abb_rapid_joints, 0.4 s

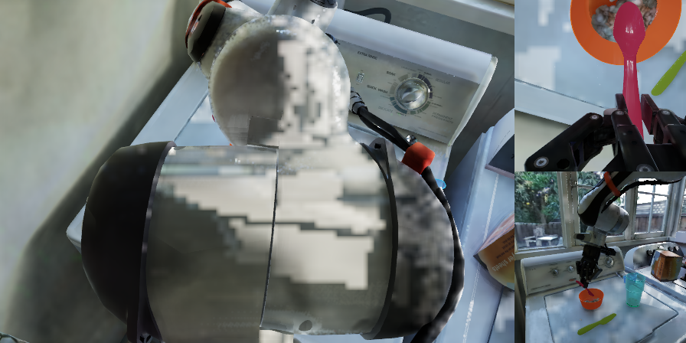R joints 17 13 10 -117 24 129 -109, 498 320 137, -13 33 -94, -87 -48 -4, 21. Camera 34 9 839, 48 25 -84, 52 -86 3
MoveAbsJ [16.5,12.8,9.8,-117.2,24.4,128.6,-109.4], vmax, fine, tool0;
g_MoveTo 20.7;

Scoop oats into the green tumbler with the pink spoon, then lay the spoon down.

MoveAbsJ [16.9,11.1,10.3,-116.7,26.4,125.6,-111.4], vmax, fine, tool0;
g_MoveTo 0.5;
